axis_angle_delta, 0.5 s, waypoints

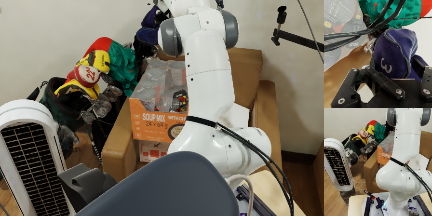R 836 -182 327, 62 27 -74, 60 46 66, 79. Camera -429 326 1045, 70 -28 -66, -38 -93 0

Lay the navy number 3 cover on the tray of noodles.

position: -7.5 4.3 14.0; rotation: -0.27 -0.36 0.89 0.3; gripper: 3.8
